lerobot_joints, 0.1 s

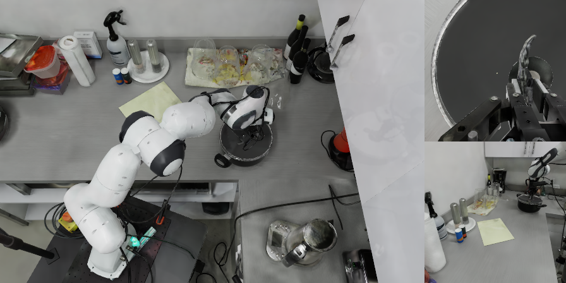R joints -28 40 -2 -92 -1 132 1, 598 -354 125, -2 -2 -100, 51 86 -3, 19. Camera -122 -452 1474, 42 16 -89, 35 -94 0
{"j1.pos": -28.3, "j2.pos": 39.6, "j3.pos": -2.3, "j4.pos": -91.7, "j5.pos": -1.4, "j6.pos": 131.6, "j7.pos": 1.4, "grip.pos": 22}

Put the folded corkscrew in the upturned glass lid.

{"j1.pos": -29.2, "j2.pos": 39.9, "j3.pos": -1.3, "j4.pos": -91.5, "j5.pos": 0.4, "j6.pos": 131.9, "j7.pos": -0.3, "grip.pos": 0}
